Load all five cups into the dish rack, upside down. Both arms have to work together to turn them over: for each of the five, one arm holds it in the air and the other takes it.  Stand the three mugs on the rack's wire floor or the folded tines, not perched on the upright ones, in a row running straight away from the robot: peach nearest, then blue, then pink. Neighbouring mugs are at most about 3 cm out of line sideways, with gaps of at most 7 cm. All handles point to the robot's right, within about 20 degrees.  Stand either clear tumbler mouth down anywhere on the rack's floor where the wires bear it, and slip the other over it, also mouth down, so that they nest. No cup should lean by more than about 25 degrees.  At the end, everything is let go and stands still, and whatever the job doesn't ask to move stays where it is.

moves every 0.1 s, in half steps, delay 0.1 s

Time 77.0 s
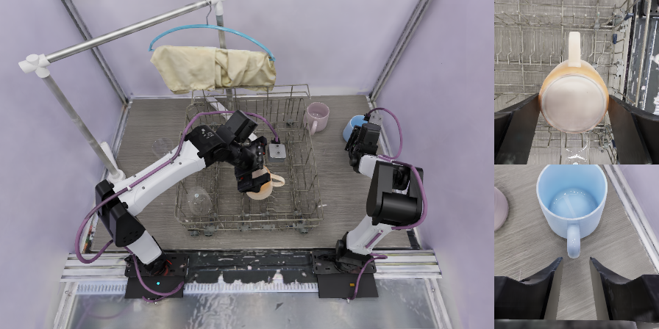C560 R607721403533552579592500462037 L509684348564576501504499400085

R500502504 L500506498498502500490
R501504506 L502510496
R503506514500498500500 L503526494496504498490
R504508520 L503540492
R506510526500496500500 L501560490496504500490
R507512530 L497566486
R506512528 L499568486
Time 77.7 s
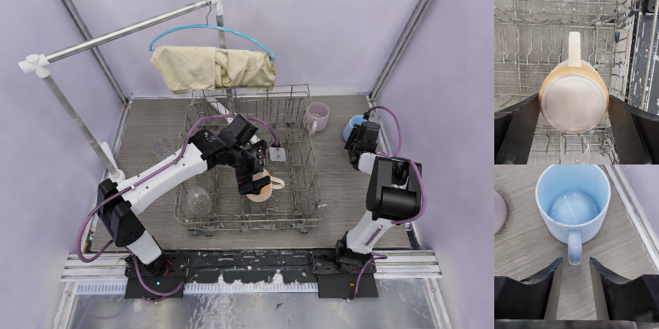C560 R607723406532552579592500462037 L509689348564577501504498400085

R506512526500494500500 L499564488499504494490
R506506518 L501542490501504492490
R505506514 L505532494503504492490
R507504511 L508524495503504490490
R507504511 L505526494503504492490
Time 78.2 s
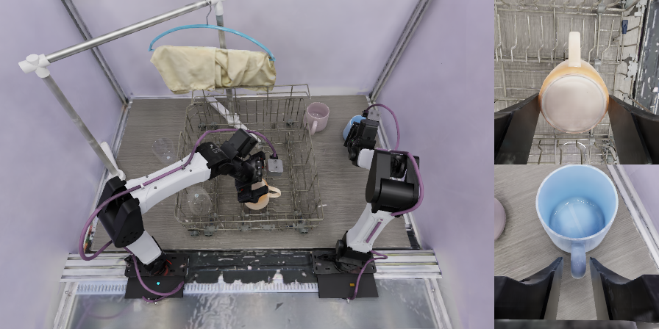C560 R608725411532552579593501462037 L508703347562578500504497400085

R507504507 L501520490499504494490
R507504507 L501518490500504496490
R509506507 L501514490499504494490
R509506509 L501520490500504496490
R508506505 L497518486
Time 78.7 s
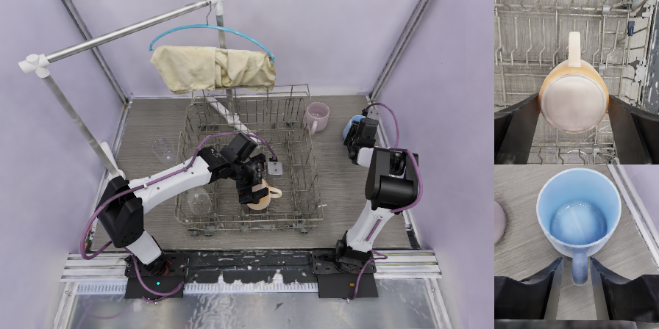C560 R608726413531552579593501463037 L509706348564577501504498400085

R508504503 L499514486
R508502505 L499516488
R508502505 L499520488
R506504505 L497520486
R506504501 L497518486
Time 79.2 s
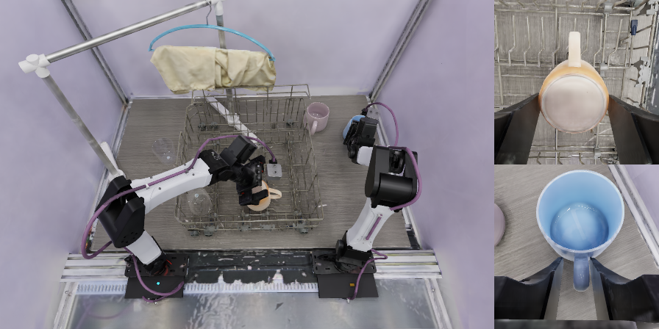C560 R608727414531552579593501463037 L509709348564577502504499400085

R506502501 L497514486
R506500499 L497512486
R506500499 L497512486
R506500499 L497510486496504500490
R504500500 L497512486496504500490
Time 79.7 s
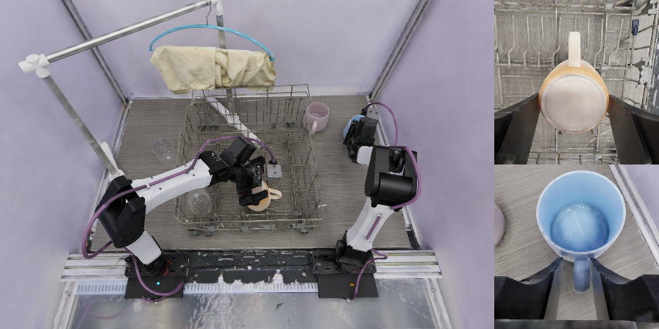C560 R608727414531552580593501463037 L509710348565576502504499400085

R504500498 L497510484496504500490
R506500497 L499506488
R504502498 L499502490
L497502490
L497502490
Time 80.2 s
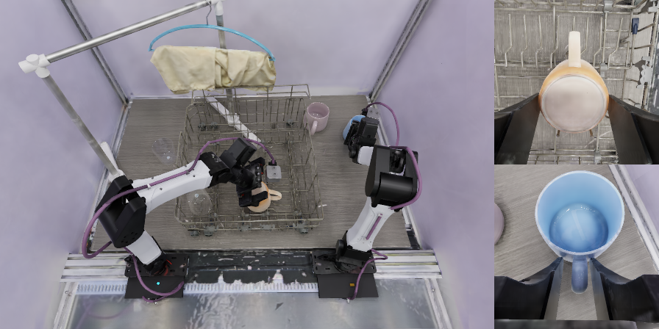C560 R609727414530552580594500465037 L509711348565576501503499400085

L497502490
L497502490
L497502490
L497502492
L497502492
L497502492
L497502492
L497502492
L497502494
L497502494
L499502494
L499502494
L499502494
L499502494
L500502496
R500502500500500500463 L500502496
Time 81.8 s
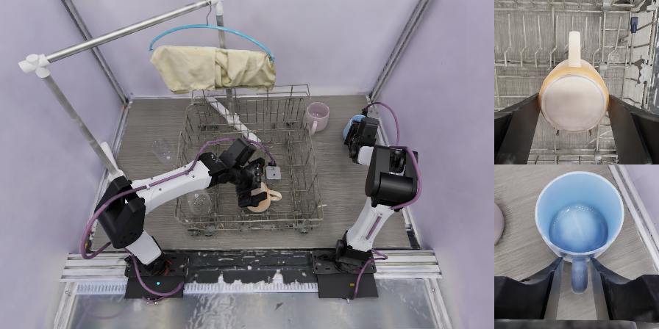C560 R609727414530552580594500465037 L508711347565576501502499400085

R500500500500500500463 L500502496
R500500500500500500476 L500502496
R500502498500500500485 L500502496
R500502498500500500485 L500502496
R500502498500500500485 L500502496
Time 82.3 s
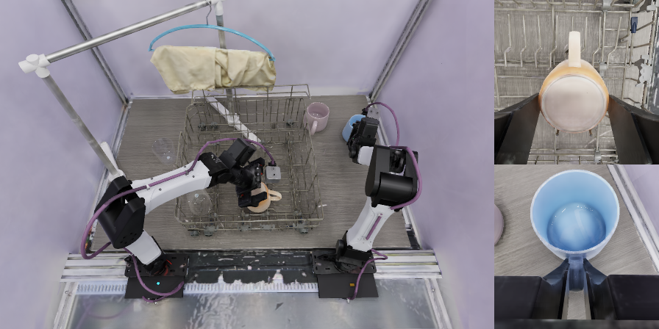C560 R609727415530552580593500464015 L508711347565576501502499400085

L500502496
L500502496
L500502496
hold
L500502496
L500502496
hold
R500492498 L500500498498500500514
R500482498 L500500500500500500505
R499454492 L502498502500500500505
R499426488 L503498506
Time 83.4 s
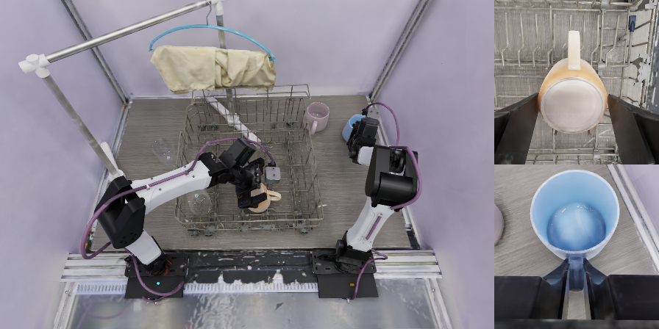C560 R609727414530552580593500464015 L508711347565576500502498400089

R494400478498498498490 L503492508
R492376475 L503488510
R494360482509496493490 L503486510
R484336475517490487490 L501464512
R490348495523490486490 L501466514506498497500
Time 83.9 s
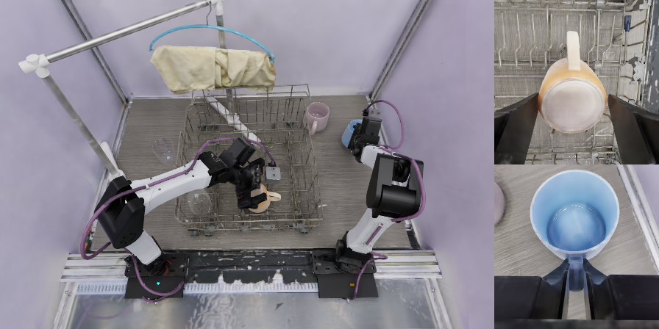C560 R606722406528561574594499466015 L508710346565576498501496400089

R476336480527484482490 L497446516508496499500
R462346459524478478490 L495424533510490501500
R444352429520472474490 L494398549510482503500
R431368424520468472490 L494390573512472503500
R432384434520468472490 L490404593513462507500
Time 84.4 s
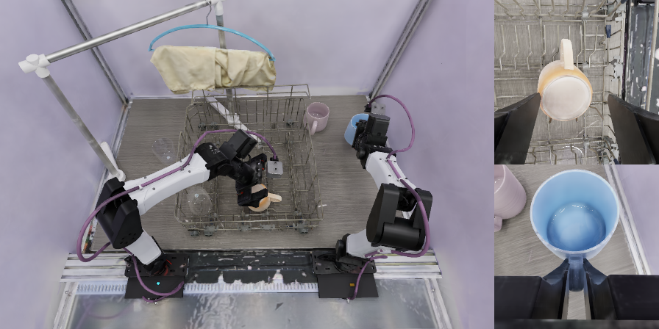C560 R603705398526556579596494473015 L509701343565575492498491400089

R441406449518472472490 L482436600509458511500
R437418465516474473490 L471462611508450517500
R430418474516474473490 L464474618506446520500
R430412484518474472490 L460476616510444521500
R431402490522476472490 L454470614512444519500
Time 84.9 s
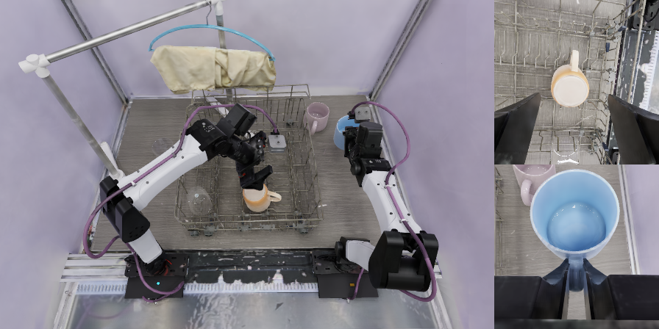C560 R587694386514551585598481495015 L510681350567574498511487401089

R435396494526480472490 L447472611513442517500
R434390498528480474490 L441474607513442517500
R458394504528488480490 L450488599515450517500
R459382510533490481490 L448488597515450517500
R455372514536490481490 L444486597515448517500
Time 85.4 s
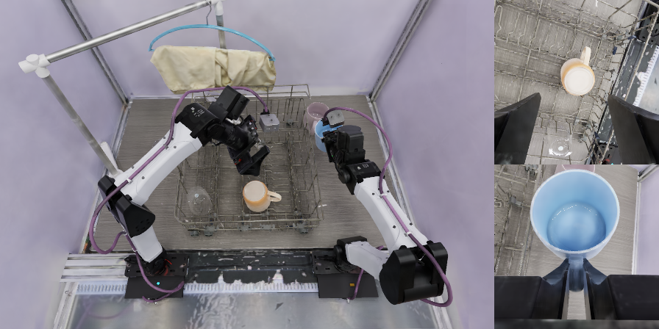C560 R572691382503551586594470514015 L505673356564576507529484406089

R439360517538486481490 L438480602515444517500
R425358518541480482490 L431474604517440515460
R417360519541476484490 L428474598517440515460
R401366520539472489490 L426478595517440515460
R387376516538466493490 L425474591517440515484
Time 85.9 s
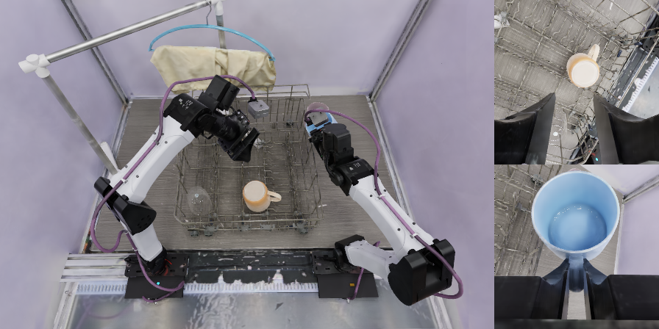C560 R564683382504545589586453520016 L499668360560578515546482413051

R395382517537466505490 L439480586521450512488
R405384516536468517490 L453488580521458512500
R411386518534468527490 L462496575523468512500
R385378514538460527490 L453486578523460512500
R385378516539460529490 L455484578525462512500
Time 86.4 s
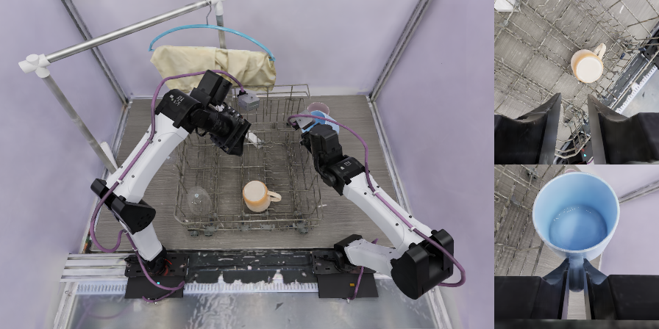C560 R561682382510544589575438522016 L494665362556580521559480422036

R389378516537462531490 L456484578525464510500
R399380519535464535490 L462486577527470510500
R411386518533468537490 L464488575527472510500
R411388518533468537490 L466488575527474510500
R411388518533468537490 L466488575527474510500
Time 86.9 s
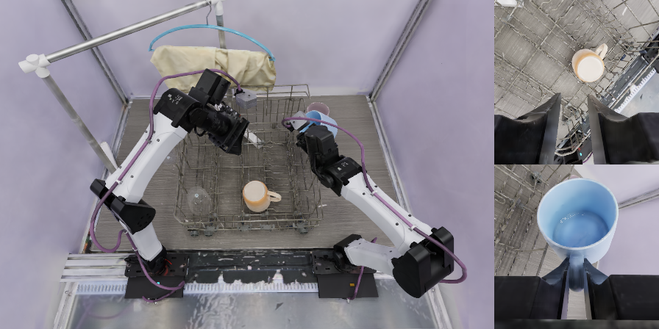C560 R558681381508543590572435525016 L492665363554581523563480425036

R387380516537462533490 L458480574525468510500
R387378516537462533490 L467480563525472508500
R389380516537462533490 L478486550521478508500
R399382515535464537490 L485496537515484509500
R386386506537460531490 L481490534513476507500
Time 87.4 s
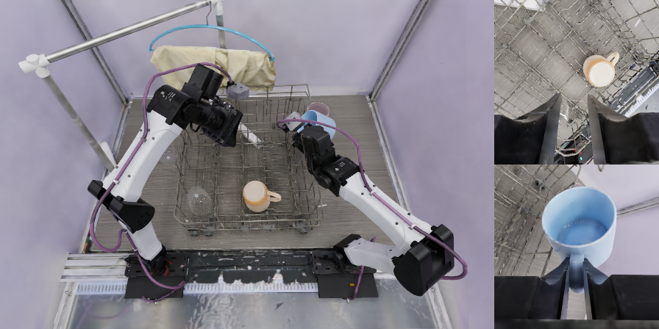C560 R555679382505542591570433527017 L488663368550580533570484430036

R388388506535462531490 L483490534513478507500
R394392505533464531490 L483494532513480507500
R414396499532472519490 L476490530511474507500
R434394502535482511490 L471488531511468507500
R425402490539482505490 L476486526510460505500
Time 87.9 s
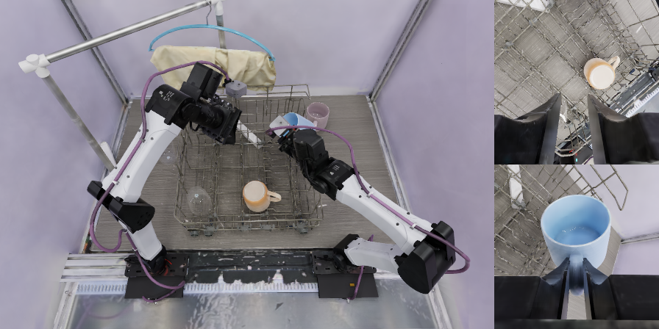C560 R539676380482538591567437540016 L488661370548579537575484435036

R412410477540478503490 L482486520510456505500
R418416475540482503490 L487488515510454503500
R451426486535494505490 L489488513512464505500
R469442487530498503490 L495488508512466503500
R479448488528502504490 L497490508514468503500
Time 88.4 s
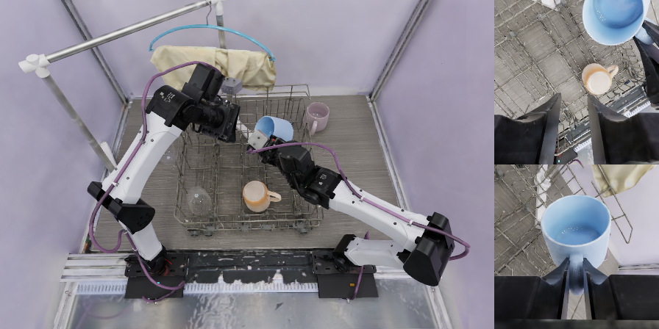C560 R522673374466531589556431545016 L487660370542580543585482450036

R479450484529502506490 L499492510514470503500
R477446484527500508490 L501496510514472505500
R481440490527502510490 L499496516514474505500
R487440493525504512490 L498498518514476505500
R496440498523506512490 L494498521514480505500
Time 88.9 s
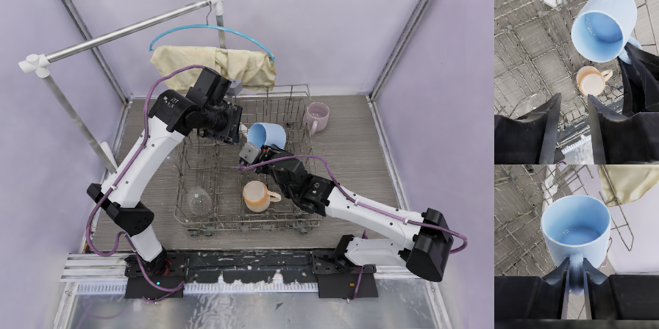C560 R517676370462529588550426545016 L490660368539579547589481458036

R496442498521506512490 L494498521514480505500
R498444498519506512490 L494496519516482505500
R494444495519506512490 L495494516516482505500
R491448493519504512490 L495494514516482505500
R494448495519504512490 L495494516516482505500
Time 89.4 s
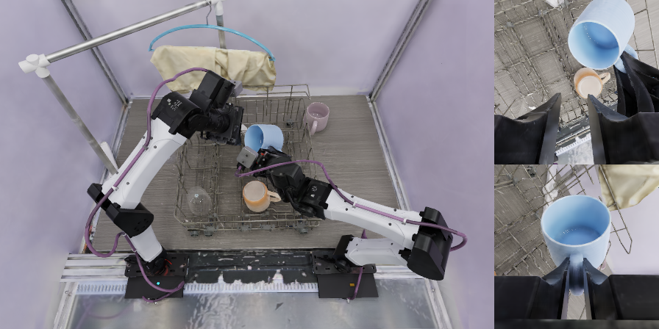C560 R515676368461526588549424544016 L491660367537579549591480464036

R500446500519506512490 L492494519516484505500
R504444504517508513490 L490494521517486507500
R504440506517508513490 L488494523515488507500
R504440506517508515490 L488494521515490507500
R504442506515508515490 L488494521515490507500
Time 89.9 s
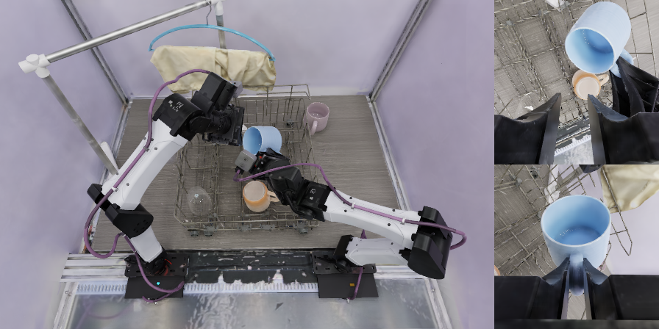C560 R514676367460525588547423544016 L491660367536579550592480466036

R503444506515508515490 L490494519515490507500
R502452504511506513490 L489496515513492507500
R500460502509502511490 L491496513508494505500
R500468500505500508490 L491498511504496504500
R500474500503498506490 L495500506
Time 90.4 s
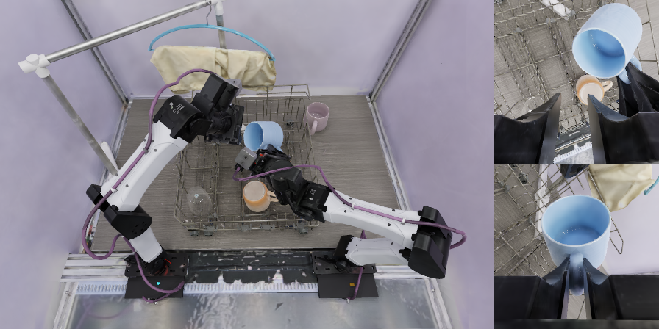C560 R514673368463519591551423537016 L491660369532576556593484468036

R500480498 L496500502
R500488498
hold
R498508500
R496510500
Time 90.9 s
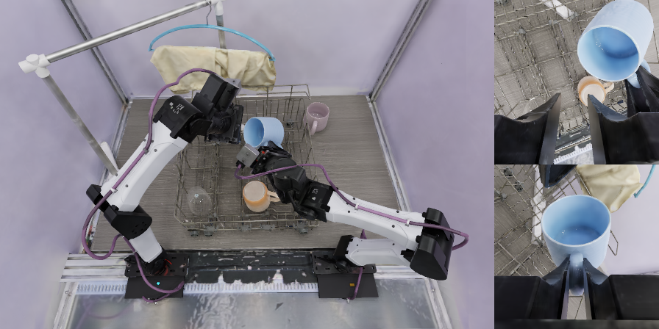C560 R514668368462515591554424535016 L490660369531576557594485469036

R496510500
R496510500
R496510500
R498508500
R498506500
R498504502
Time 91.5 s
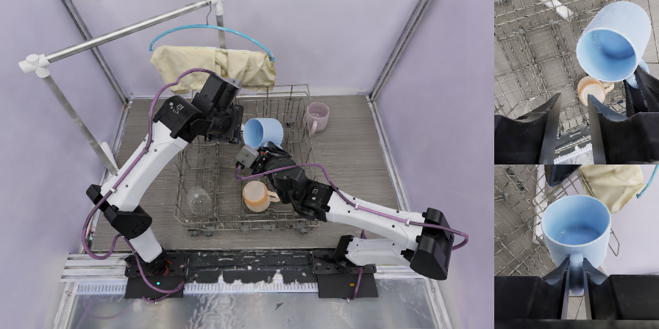C560 R514669368461517591553424537016 L490659369531576557594485469036

hold
hold
L500504498
L500504498
L500504500
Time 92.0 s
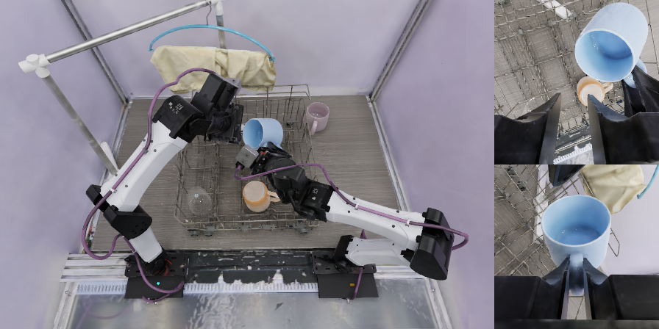C560 R514669367461517590553423537016 L490659369532576557594484469036

L500504500
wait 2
L500504502
L501508506498504498500
L503512512496508496500
L504522526489518491500
L507530538485528485500
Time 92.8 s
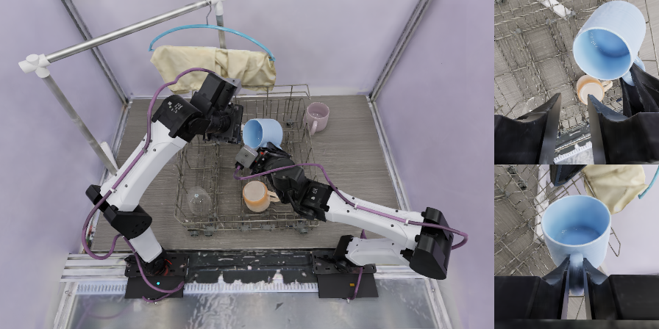C560 R514669368461517590552423537016 L490659369534576555593483467036

L514540547482536479500
L522544548480542476500
L534544543482544475500
L539544537484542475500
L547540532490534481500
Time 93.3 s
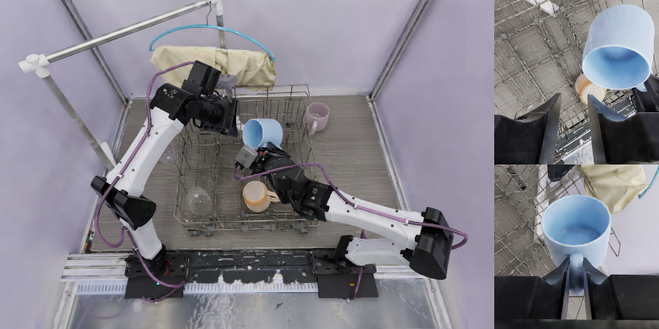C560 R514669368461517590552423537016 L489666378548579539585470457036

L548528526498524482500
L542512521503516486500
L536508519505510488500
L532516517503508492500
L532522517501506494500
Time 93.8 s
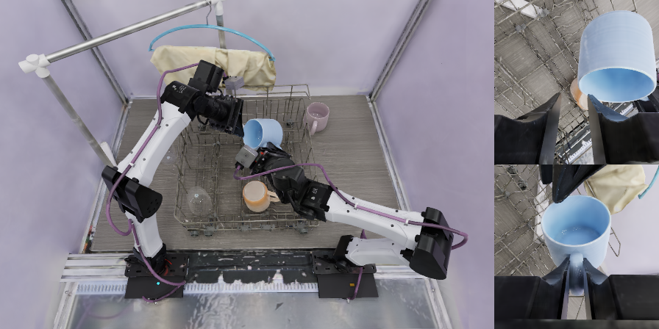C560 R514669368461517590552423537016 L494671381557576531578463450036

L527524516502506496500
L525526514
L525526510
L527528510
L525528508
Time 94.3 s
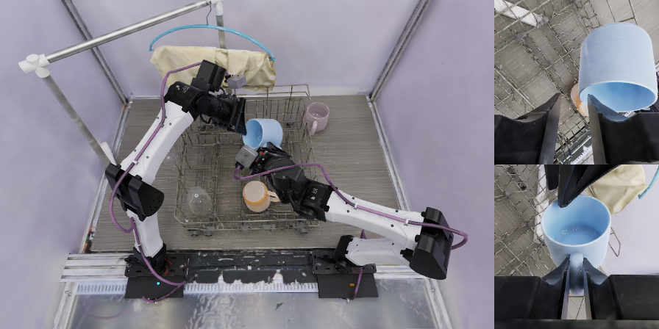C560 R514669368461517590552423537016 L496672384558575532577462449036

L525528506
L520524504
L518520502
L516520503
L514520503
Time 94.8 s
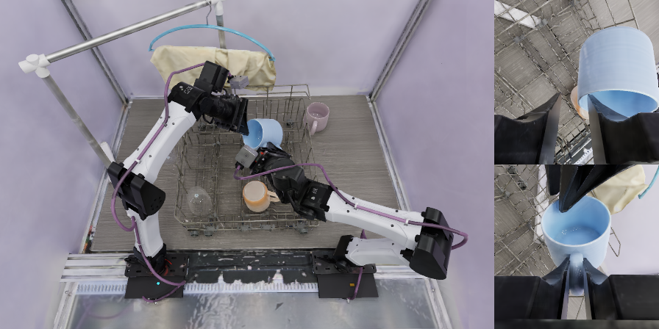C560 R514669368461517590552423537016 L497673385558575532577463448036

L514520501
L514520501
L512518501
L510512501
L506504499
hold
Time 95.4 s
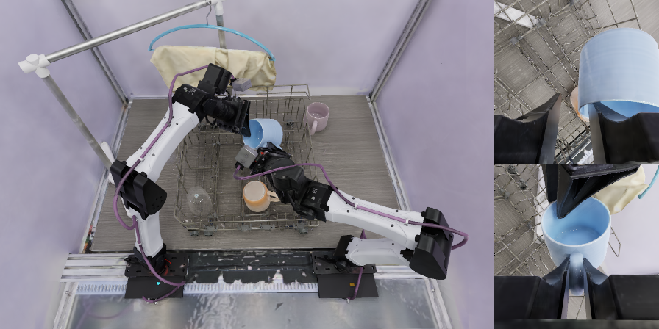C560 R514669368461517590552423537016 L499676385558575530576462448036

L500496498
L500496498
L498496498
L498496498
L498496498
L498496498
L498496498
L498496498
L498496498
L498496498
L498496498
L498496498
L498496498
L498496498
hold
L498496498500498500465
L498496498500498500465
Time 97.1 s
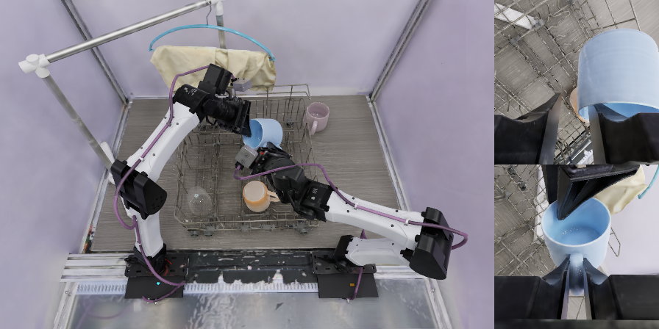C560 R514669368461517590552423537016 L499676385559575530576461447036

L498496500500498500476
L493498507502498504494
L493498507502498504494
L493498507502498504494
L495500506
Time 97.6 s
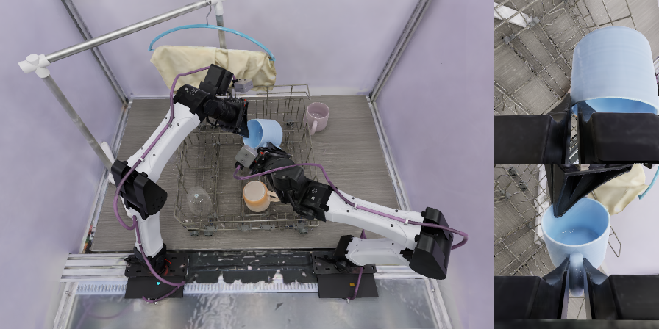C560 R513669368461517590553424537016 L500676383560575528575460447007

R504502500 L497502506
R504502500 L499502506
R504502500 L499502506
R504504500 L498502504
R506504499 L498504504
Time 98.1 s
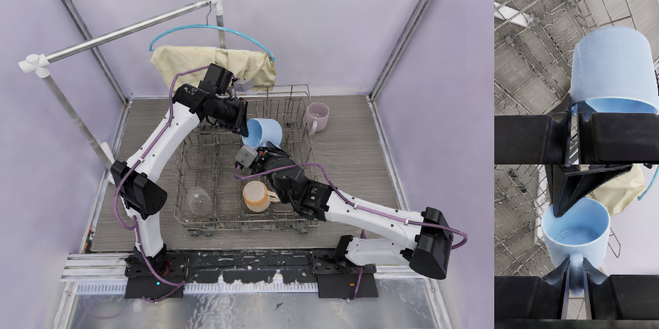C560 R513669368460516590553424537016 L500675383560575529575461447007

R506506499 L500506504
R504506500 L500506504
R504506498 L500506504
R504506498 L500506504
R506506499 L500506504
R506506499 L500504504
R504504500 L498504504
R502504498 L498502504
R502504500 L498502504
R504504500 L498502504
